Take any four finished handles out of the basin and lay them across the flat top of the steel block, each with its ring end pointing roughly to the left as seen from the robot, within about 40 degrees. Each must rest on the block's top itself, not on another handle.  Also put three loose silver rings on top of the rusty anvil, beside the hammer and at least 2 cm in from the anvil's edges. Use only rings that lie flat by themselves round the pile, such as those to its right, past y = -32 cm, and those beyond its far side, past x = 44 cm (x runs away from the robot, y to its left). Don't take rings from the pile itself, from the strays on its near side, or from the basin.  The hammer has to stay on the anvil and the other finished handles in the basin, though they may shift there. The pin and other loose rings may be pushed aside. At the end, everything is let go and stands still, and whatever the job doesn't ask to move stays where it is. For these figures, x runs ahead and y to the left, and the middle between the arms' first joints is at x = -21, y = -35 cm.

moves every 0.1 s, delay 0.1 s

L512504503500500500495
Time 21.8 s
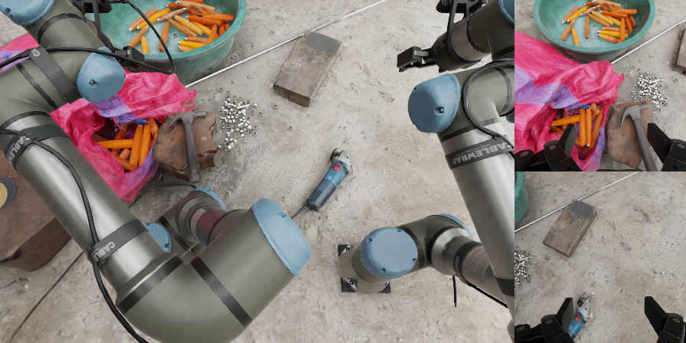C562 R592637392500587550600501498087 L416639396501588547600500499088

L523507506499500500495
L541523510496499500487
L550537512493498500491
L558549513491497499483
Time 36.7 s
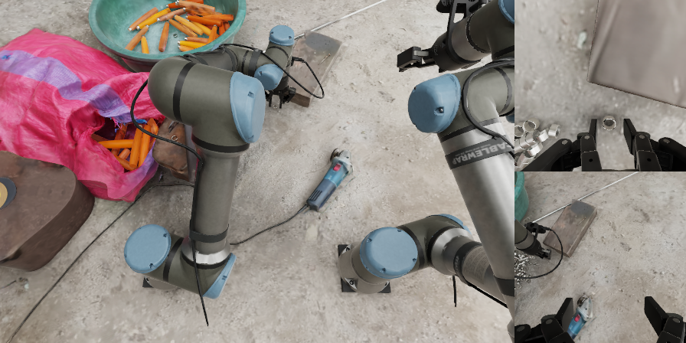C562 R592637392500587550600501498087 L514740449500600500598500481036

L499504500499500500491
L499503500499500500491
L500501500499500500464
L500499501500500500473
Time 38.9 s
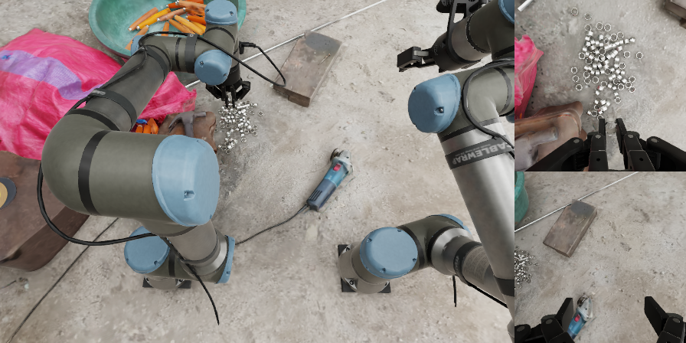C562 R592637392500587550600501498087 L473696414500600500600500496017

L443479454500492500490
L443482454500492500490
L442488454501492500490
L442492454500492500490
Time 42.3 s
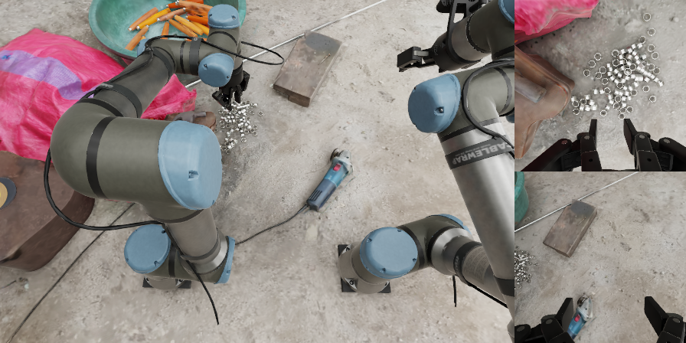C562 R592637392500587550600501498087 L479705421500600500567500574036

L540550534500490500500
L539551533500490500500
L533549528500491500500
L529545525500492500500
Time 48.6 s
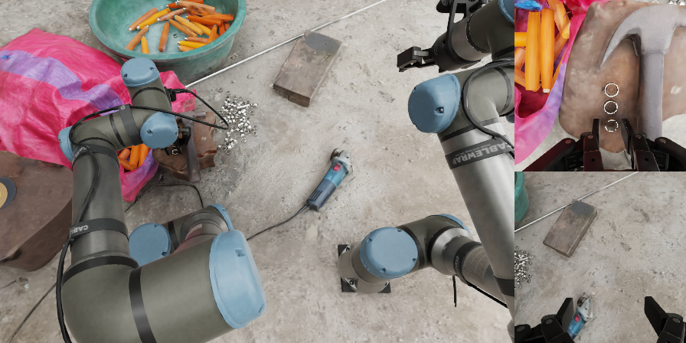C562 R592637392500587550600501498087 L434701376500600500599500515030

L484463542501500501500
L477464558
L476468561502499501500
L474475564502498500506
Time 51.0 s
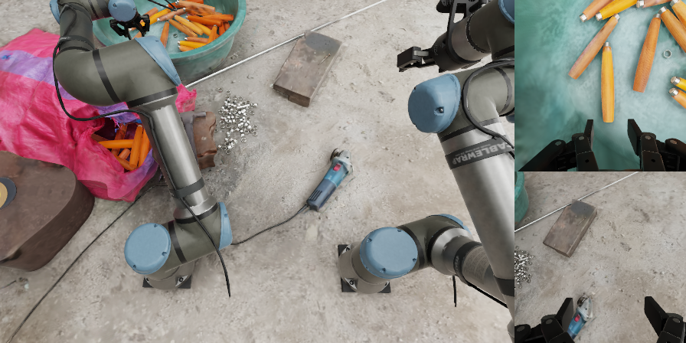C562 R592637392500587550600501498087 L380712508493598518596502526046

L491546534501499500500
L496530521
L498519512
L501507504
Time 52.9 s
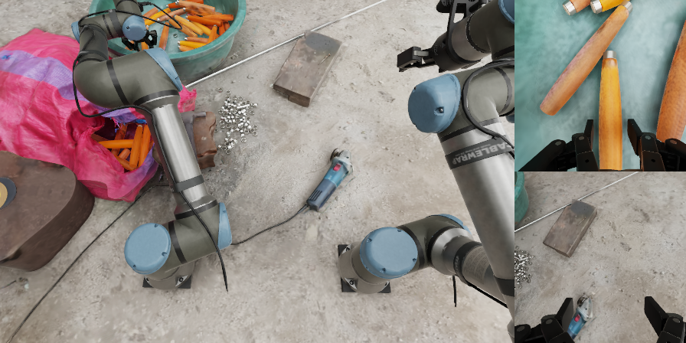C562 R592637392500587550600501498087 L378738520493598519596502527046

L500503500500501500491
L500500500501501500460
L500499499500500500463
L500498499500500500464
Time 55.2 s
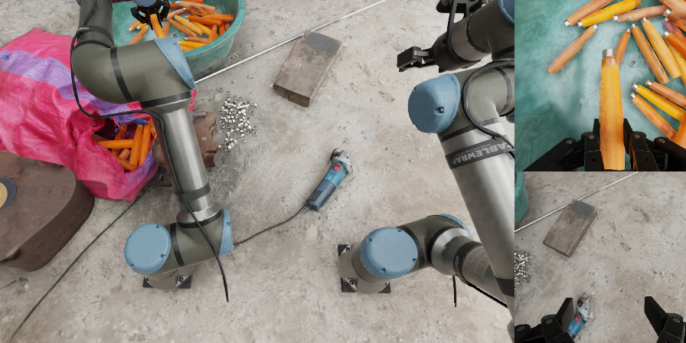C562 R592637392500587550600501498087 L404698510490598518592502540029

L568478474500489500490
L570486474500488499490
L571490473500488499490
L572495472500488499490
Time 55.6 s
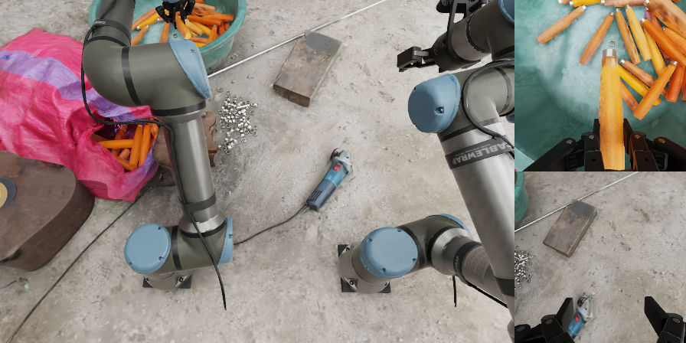C562 R592637392500587550600501498087 L429691501488598517585501553029

L571498472500488500490
L572500472500488500490
L571501473500488500490
L572501472500488500490
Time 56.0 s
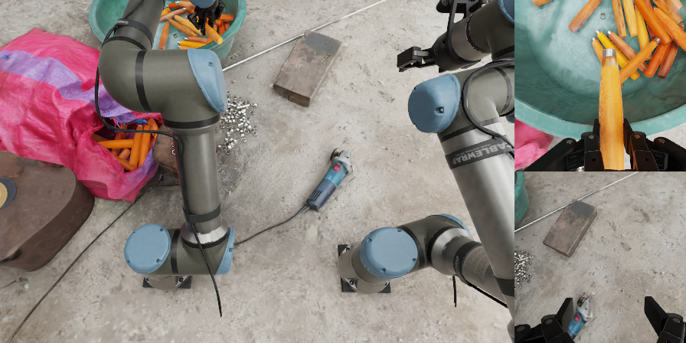C562 R592637392500587550600501498087 L455690491486598515575501566029

L571501472500488500490
L571502472500488500490
L571503472500488499490
L571508473500488499490
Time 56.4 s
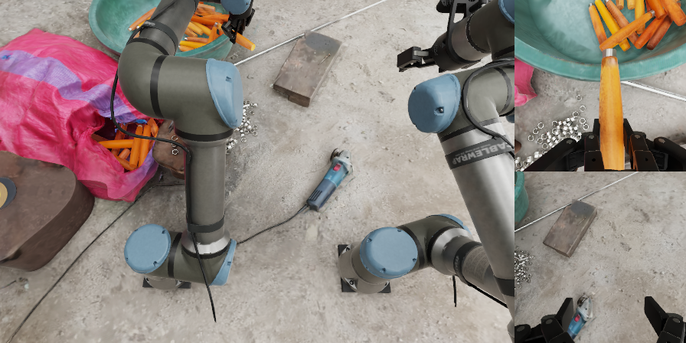C562 R592637392500587550600501498087 L481690481484598513564501577029

L570514473500488500490
L568524474500491500490
L567529474500493500490
L562539477499495500490
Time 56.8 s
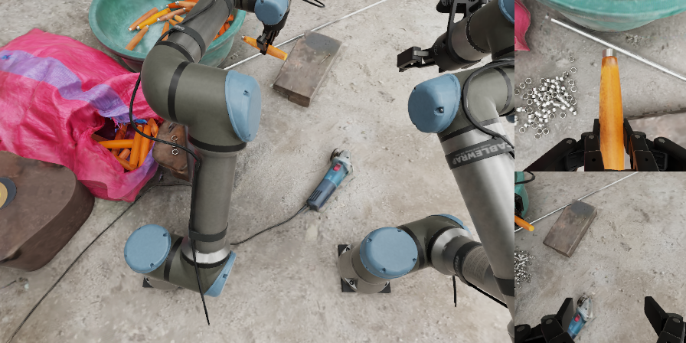C562 R592637392500587550600501498087 L506695471483598511553500585029

L559546477499494500490
L549553482500495500490
L543557483500495500490
L526552489
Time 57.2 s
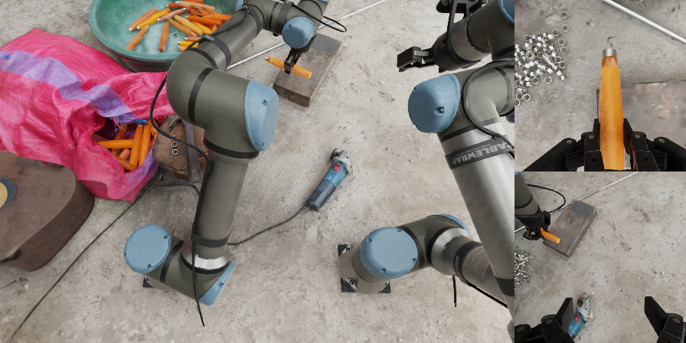C562 R592637392500587550600501498087 L527711464482598510547500588029

L513544494
L503527498
L502516498
L502506498
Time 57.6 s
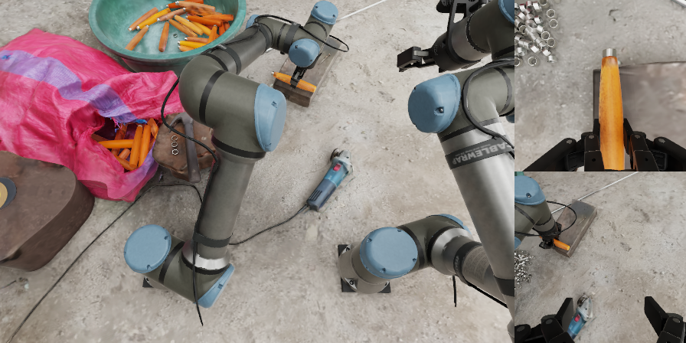C562 R592637392500587550600501498087 L531724462482598509545500589029

L501505498
L501504499
L501504499
L501503499
L501503499
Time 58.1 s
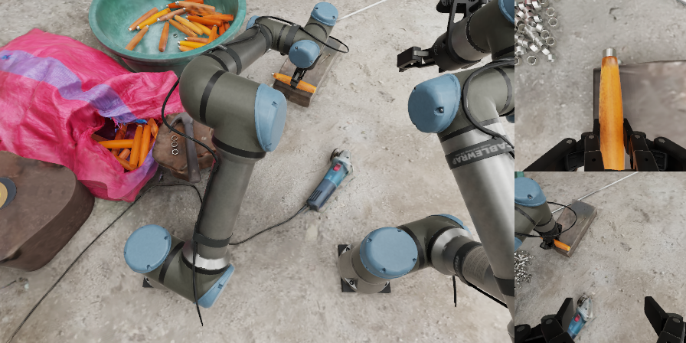C562 R592637392500587550600501498087 L532725462482598509545500589029

L501502499
hold
hold
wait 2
L500500500500500500514
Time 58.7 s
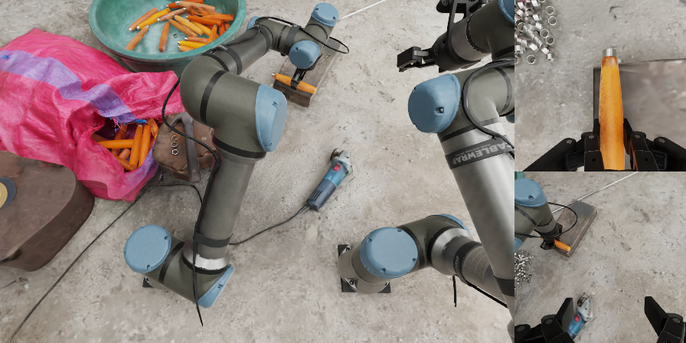C562 R592637392500587550600501498087 L532726462482598509546500589029

L500500500500500500508
L498487501500500500508
L497474501
L478458512500503500500
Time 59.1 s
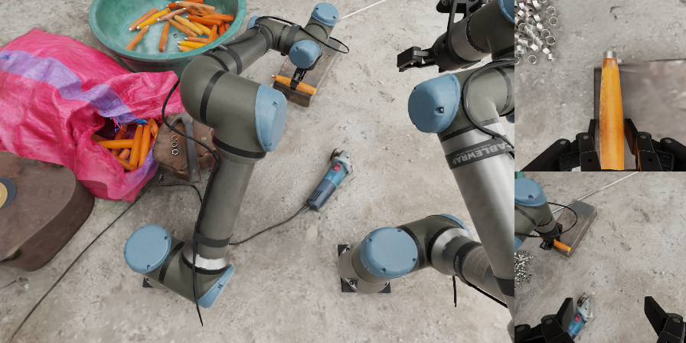C562 R592637392500587550600501498087 L532724462481598509546501589037

L460451522501507500500
L444451531501510501500
L442453532501510501500
L438458534501510501500
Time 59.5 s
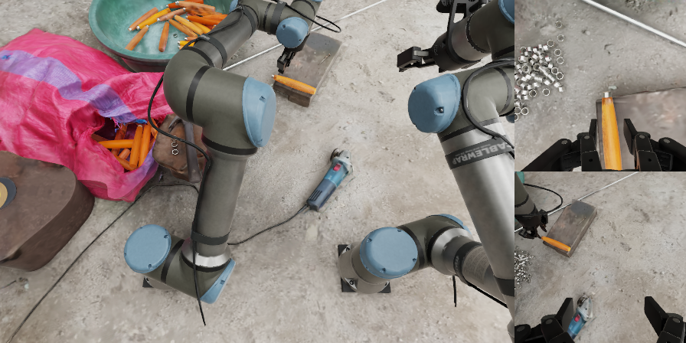C562 R592637392500587550600501498087 L515706471482598511555501584036

L436461535501510501500
L434468536501513502505
L433472537501515502505
L431478537501518502506
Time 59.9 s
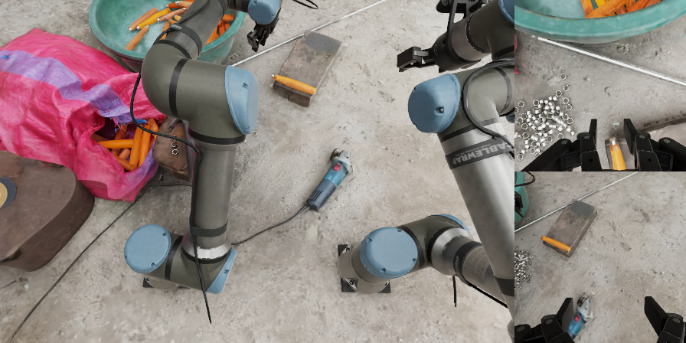C562 R592637392500587550600501498087 L494696482482597514565502576039

L430481538501520502500
L430488538501521503500
L430493538502521503500
L430503538501520503500
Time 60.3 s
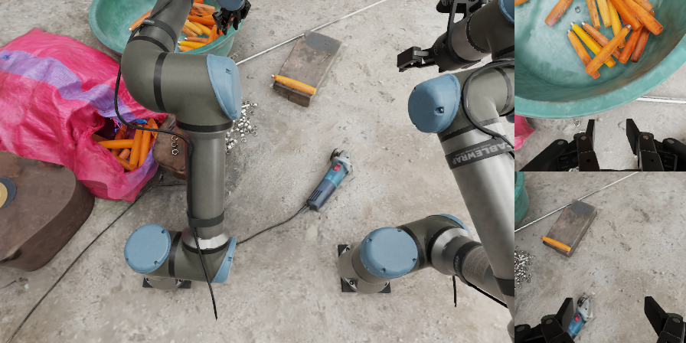C562 R592637392500587550600501498087 L469690495483597519582503556042

L429507538501520502500
L431515537501520502500
L432519536501521502500
L434526535501517502500
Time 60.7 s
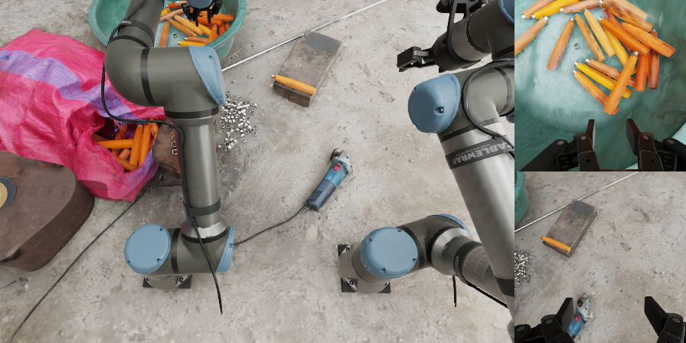C562 R592637392500587550600501498087 L444694509486596524594505533042

L434529535500513502500
L436535534500510502500
L438538533500511502500
L441543531501511501500
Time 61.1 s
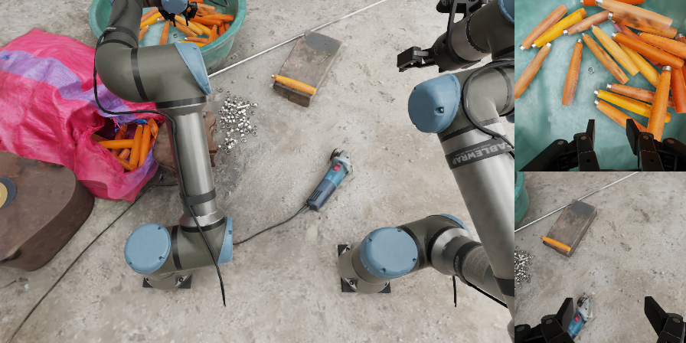C562 R592637392500587550600501498087 L420706521488596527598508516042

L442545531501511501500
L448543527501509501500
L455539523500508501500
L471526515500505501500
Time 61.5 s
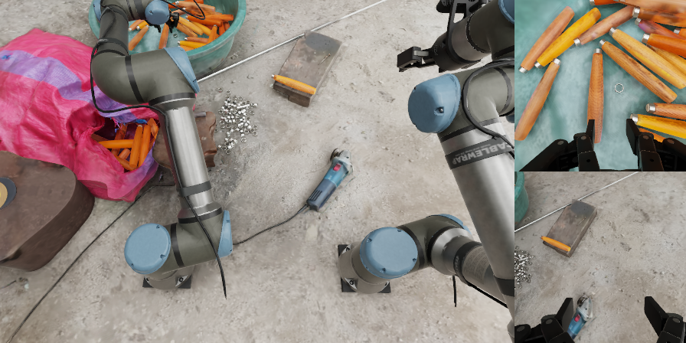C562 R592637392500587550600501498087 L400722532491595529600509503042

L482516509500504501500
L493505503
L495501501
L498499500
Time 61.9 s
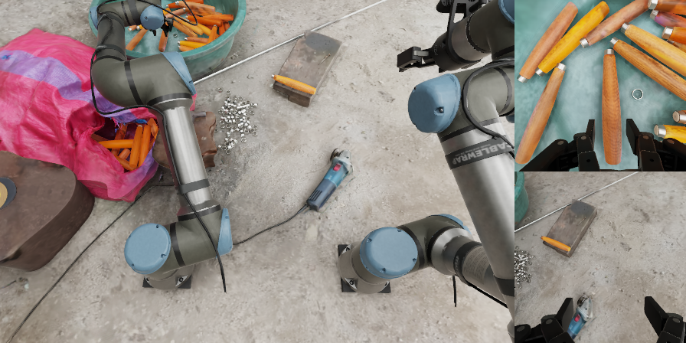C562 R592637392500587550600501498087 L394728535491595529600510498042

hold
L498499500
L498499500
L498499500
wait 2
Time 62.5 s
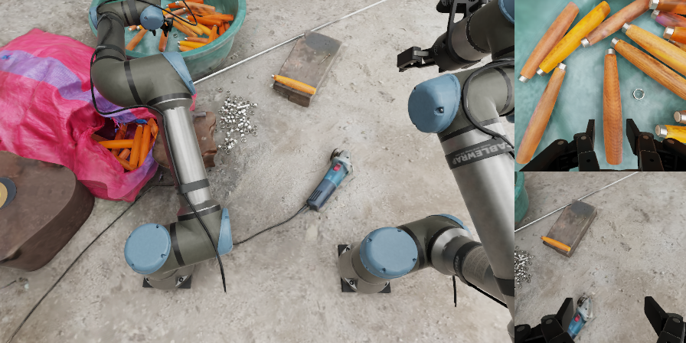C562 R592637392500587550600501498087 L394728535491595529600510498042

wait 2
L501507497500499500500
L502516494
L502523494
L501524498
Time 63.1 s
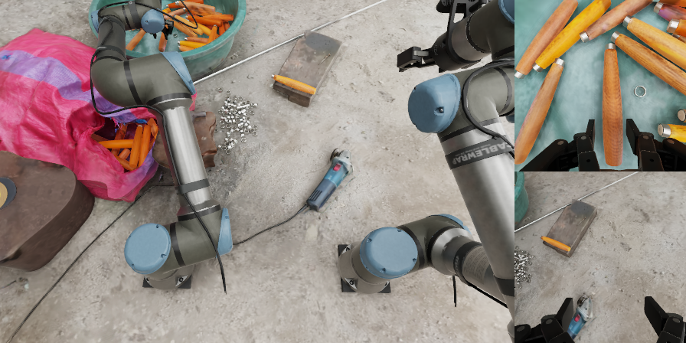C562 R592637392500587550600501498087 L394731533491595529600510499042

L500518500
L501516499
L501508499500499500495
L500506499500499500495
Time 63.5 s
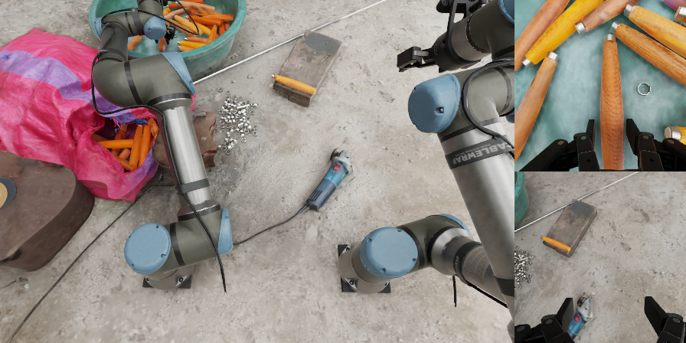C562 R592637392500587550600501498087 L394736533491595530600510499042

L500504499499499500460
L501501500499500500463
L501501500499500500464
L501502500500500500472
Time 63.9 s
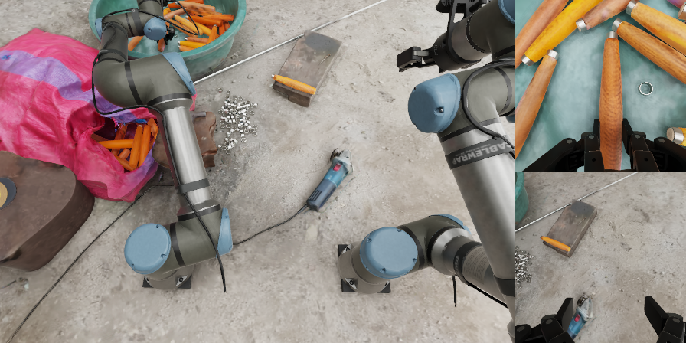C562 R592637392500587550600501498087 L394737533491595529600510500029

L501502500500500500472
L501502500500500500472
L501501499
L501501499
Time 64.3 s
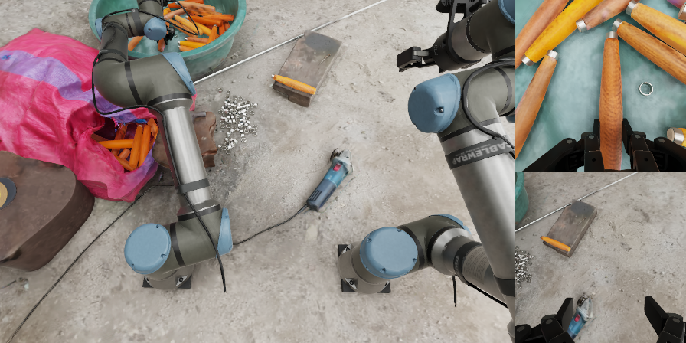C562 R592637392500587550600501498087 L394737533491595530600510500029

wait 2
L504490498
L508479497
L523462490500496499490
L534451485501493499490
L547445480501491499490
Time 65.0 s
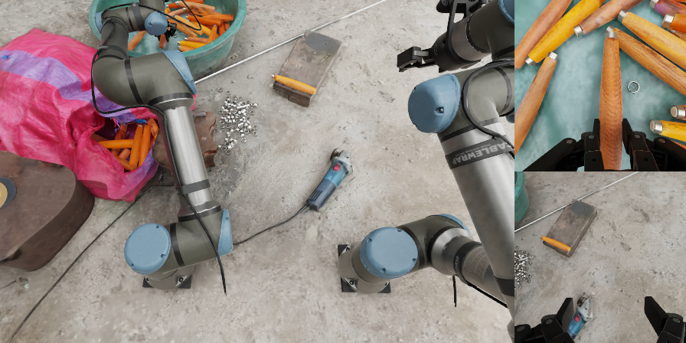C562 R592637392500587550600501498087 L399729531491595529600509503029

L549444479501491500490
L553447477501490500490
L554449476501490500490
L557453475501490499490
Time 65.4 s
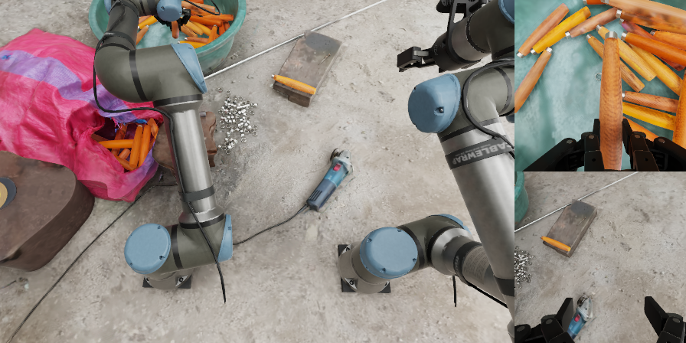C562 R592637392500587550600501498087 L420708522487595528598508517029

L558455474501491499490
L561460472501488499490
L563463472501485499490
L565470471501482499490
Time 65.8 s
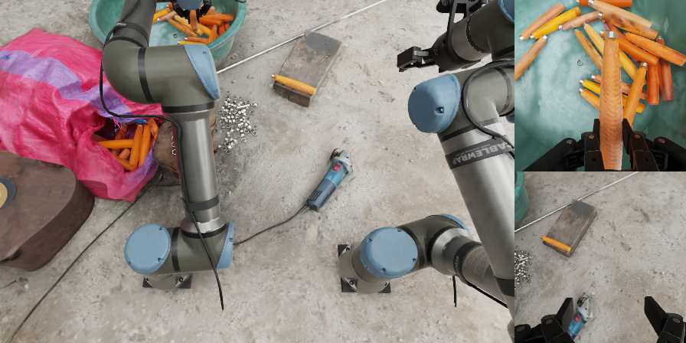C562 R592637392500587550600501498087 L440695513485595527596507529029

L565474471502482499490
L567480470502482499490
L568485469502482498490
L570493469501482498490
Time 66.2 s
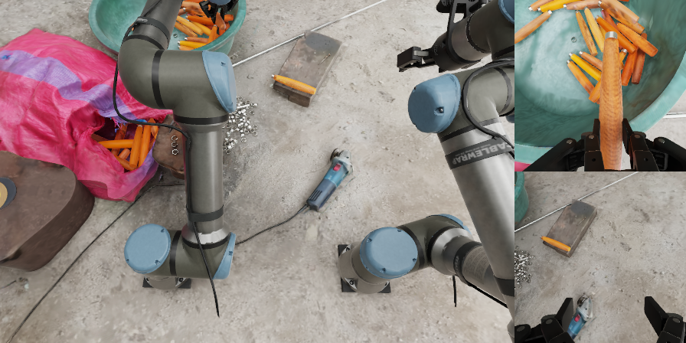C562 R592637392500587550600501498087 L464687503480595524586505550029

L569496469501482499490
L569505470501482499490
L568512470501482499490
L567520471501485499490
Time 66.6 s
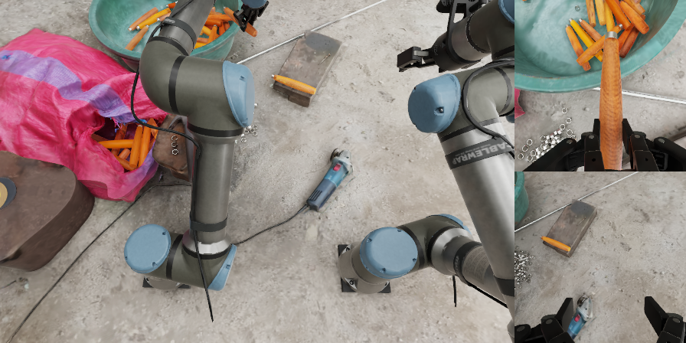C562 R592637392500587550600501498087 L490688491477595520573503569029

L566524471501488499490
L564531472501490499490
L562535472501490499490
L559539473501490499490
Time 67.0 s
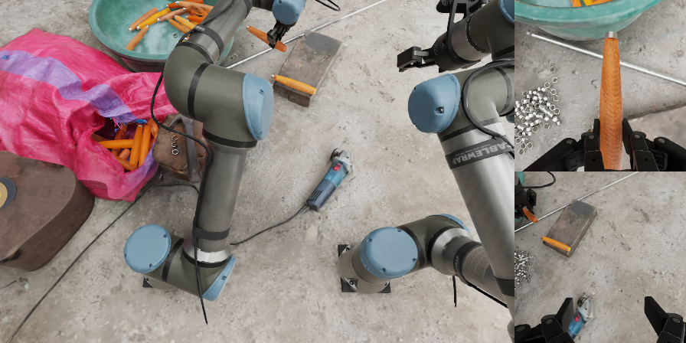C562 R592637392500587550600501498087 L514697481475595517561501579028

L559541474500490499490
L555544476500491499490
L553545477500491499490
L534541485501495500490
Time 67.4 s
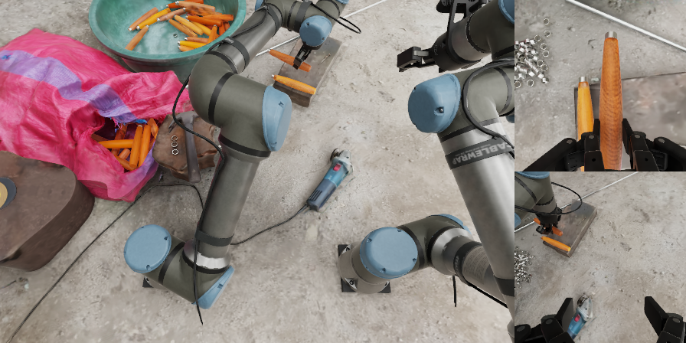C562 R592637392500587550600501498087 L535712471474596514550501586028

L519538492
L504523499
L502513499
L500503500
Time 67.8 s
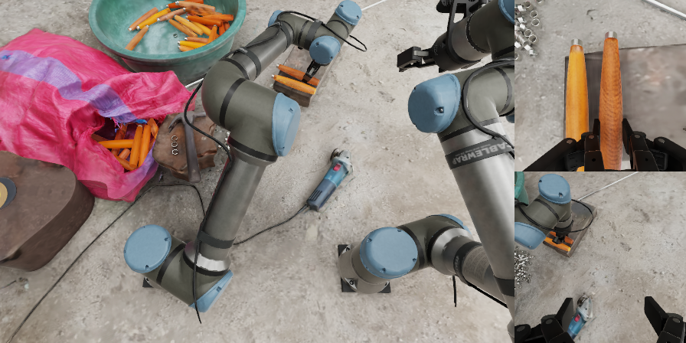C562 R592637392500587550600501498087 L542724468474595514548500588028

L500502500
hold
hold
L500501501500499500514
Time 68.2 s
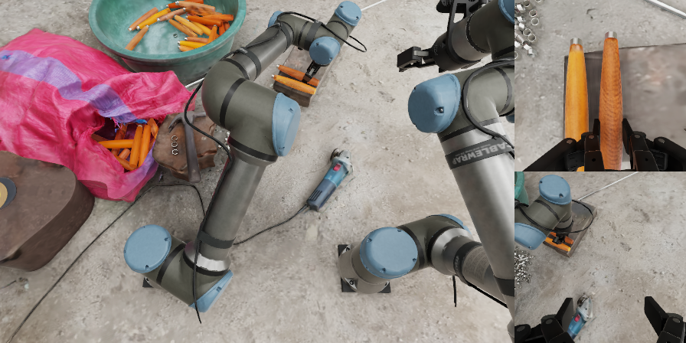C562 R592637392500587550600501498087 L542725468474595514548500588028

L501500501500499500508
L499487502500500500508
L498474502
L480461513500503500500
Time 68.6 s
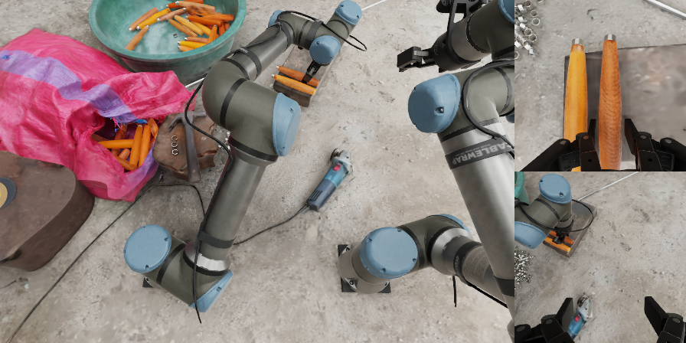C562 R592637392500587550600501498087 L542723469473595514548501588037

L462456525500505499500
L444458534499510499500
L441461535499513499500
L438466536499518500500
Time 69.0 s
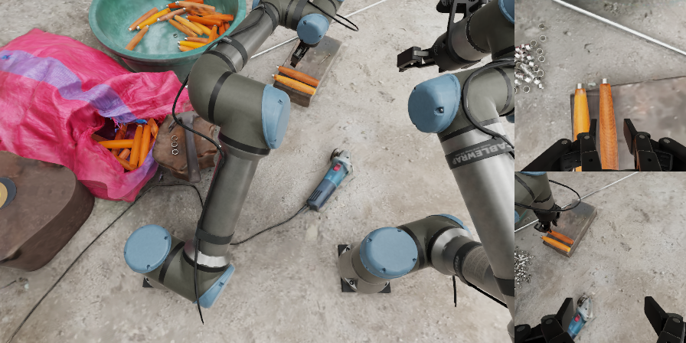C562 R592637392500587550600501498087 L529709477475596515555501583036

L438468536499521500500
L438470536498523500506
L437469536498523499506
L437469536498523499507
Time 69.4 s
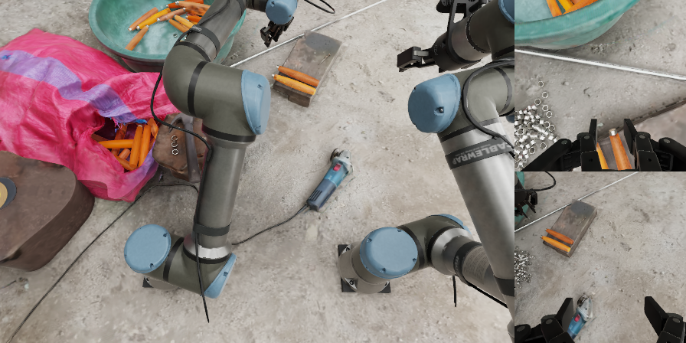C562 R592637392500587550600501498087 L506698490480596519576503565039

L436469536498523499500
L436474537498523500500
L435479538498523500500
L435494540498523500500
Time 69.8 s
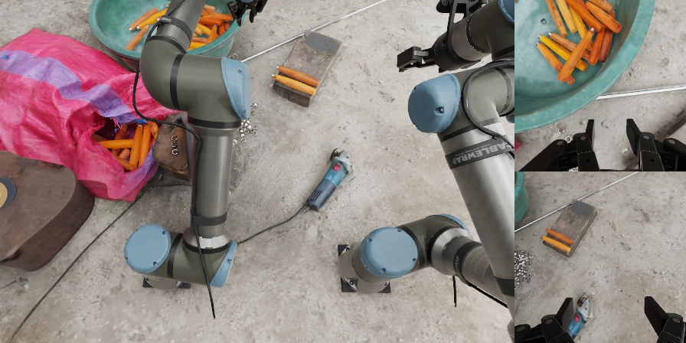C562 R592637392500587550600501498087 L482688503487597521592504540043

L435503540498523499500
L440523539498519499500
L445536537499516500500
L458554532499514500500
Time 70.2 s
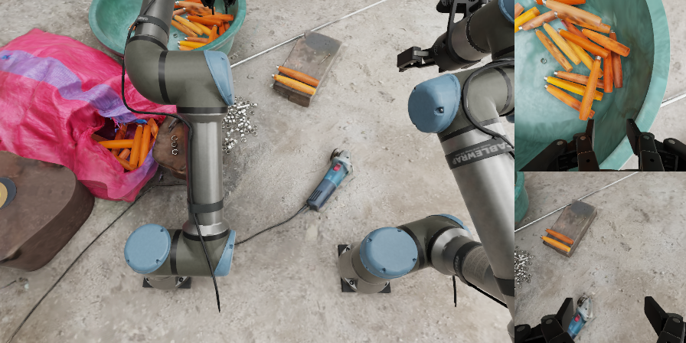C562 R592637392500587550600501498087 L460691518493597522599504513043

L466562527499514500500
L479563519498513499500
L485559515499511500500
L493541508499507500500
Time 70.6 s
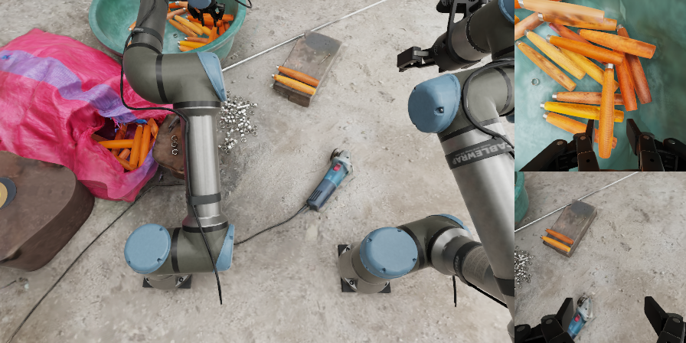C562 R592637392500587550600501498087 L448712527497598521600504496043

L495526505500504500500
L498510501
L498504501
hold
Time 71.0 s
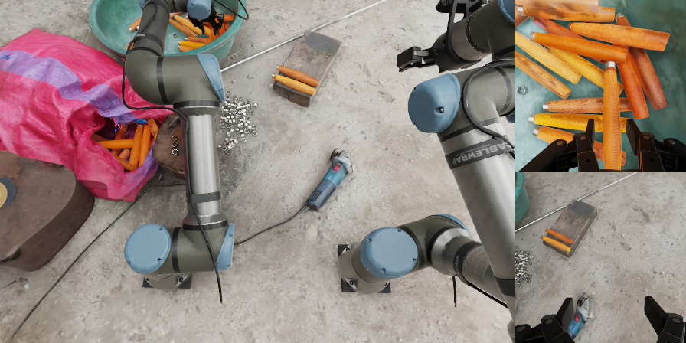C562 R592637392500587550600501498087 L447721529499598521599504490043

hold
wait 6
L501509498
L502517495
L502525495
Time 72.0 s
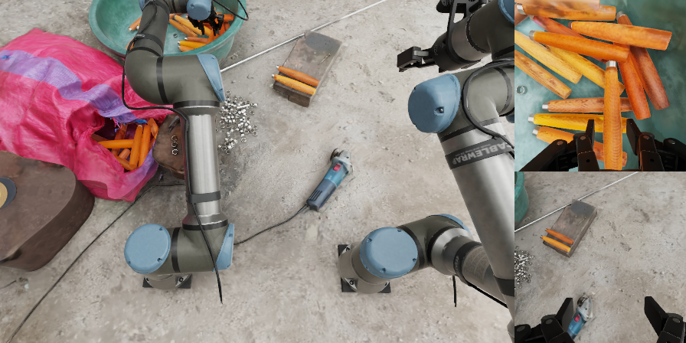C562 R592637392500587550600501498087 L447723528499598521599503490043

L502523498
L501516501
L502513500
L502505499499501500495
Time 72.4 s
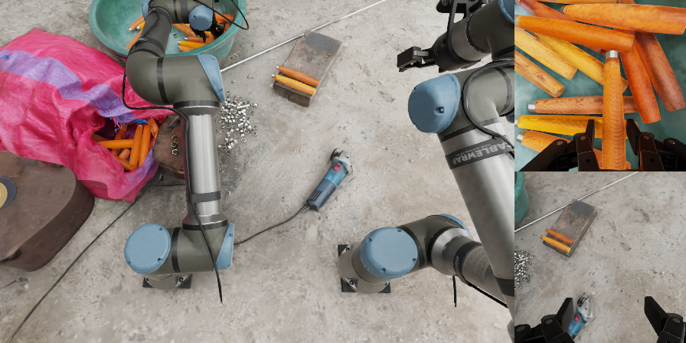C562 R592637392500587550600501498087 L447731528499598521599503490043

L502503499499501500495
L502500499500501500460
L502499500500500500461
L502498500500500500463
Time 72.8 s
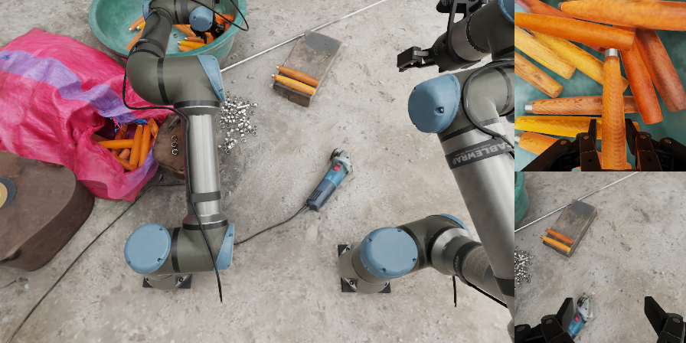C562 R592637392500587550600501498087 L447732527499598520599503490033

L501497500500500500473
L501501500500500500473
L501500500500500500473
L501498501
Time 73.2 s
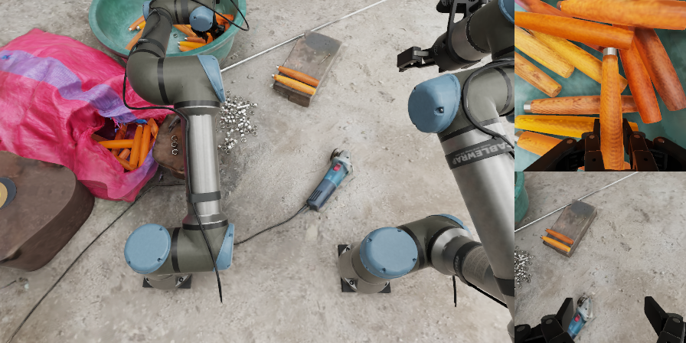C562 R592637392500587550600501498087 L447732527499598520599503490028

hold
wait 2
L500489499
L499477499
L500454497502495500490
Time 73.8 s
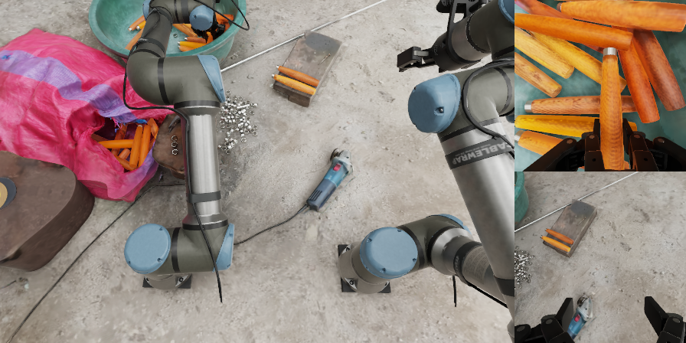C562 R592637392500587550600501498087 L448730527499598520599503490028

L500438495503491500490
L504427491504487499490
L507426490503487499490
L515425487504486499490
